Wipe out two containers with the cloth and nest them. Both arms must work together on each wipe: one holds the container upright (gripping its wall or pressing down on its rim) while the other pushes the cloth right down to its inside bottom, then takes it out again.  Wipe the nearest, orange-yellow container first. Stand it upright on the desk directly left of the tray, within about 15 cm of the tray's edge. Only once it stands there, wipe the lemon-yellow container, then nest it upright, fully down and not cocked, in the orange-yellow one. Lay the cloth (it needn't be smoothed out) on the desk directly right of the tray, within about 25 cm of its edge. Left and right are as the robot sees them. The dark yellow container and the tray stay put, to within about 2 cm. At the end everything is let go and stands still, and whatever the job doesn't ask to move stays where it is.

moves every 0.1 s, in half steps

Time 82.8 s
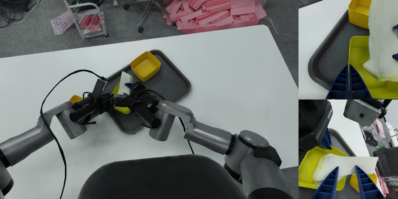C568 R476693341446556563517434573036e571643266 L459711342535569563591492458002e401629252

R497454508 L502492502
R499454508 L502492502
R497462508 L502494502
R507472511503504504500 L500490500
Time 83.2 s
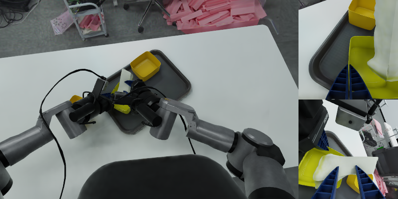C568 R476688342446556563518434573036e573642267 L459710342535569563591492458002e400629252

R519478512501506504500 L502486500
R524480513499508506500 L502482502
R524480515499508506500 L502482502
R523482513499508506500 L502482502
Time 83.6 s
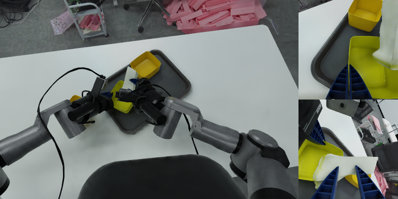C568 R482687343448556565523435573036e576642266 L459707342535569563591492458002e399627252

R523480513499508506500 L502482502
R523480513499508506500 L502482502
R524480515501508506500 L502482502
R515482512501506506500 L502488502
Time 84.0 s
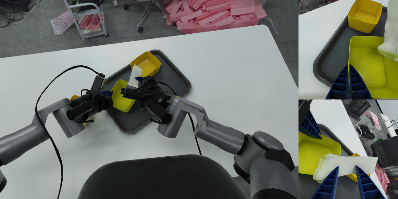C568 R487686345451556567528438573036e579641265 L459705342535569563591492458002e398625252

R515486512501506506500 L494486499
R517486512499508506500 L484480496
R524490513499508506500 L480476495
R524488515499508506500 L482476496
